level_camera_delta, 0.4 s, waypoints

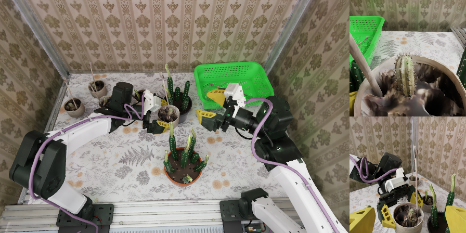R 99 468 343, -86 5 51, 51 0 86, 69. L -19 630 402, 96 28 6, 7 -3 -100, 83. Camera 840, 1 84 54, 100 -2 0

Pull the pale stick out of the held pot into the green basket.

R501496496502499500501 L506475498504506496489
